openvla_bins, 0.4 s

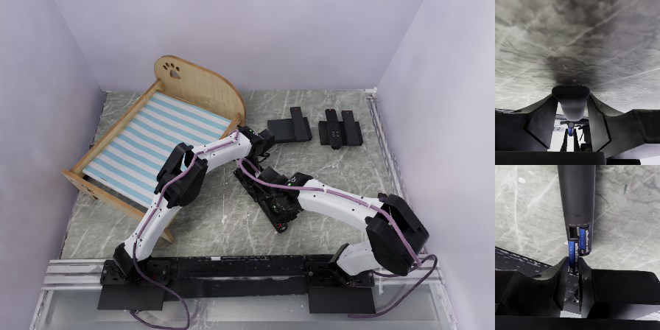R 102 178 938, -11 35 93, 88 -40 25, 13. L 42 102 1031, 12 66 74, 85 -45 27, 41. Camera 958, 2 -50 -86

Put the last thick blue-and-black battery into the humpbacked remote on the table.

124 124 135 128 129 129 0 128 128 128 128 128 128 0
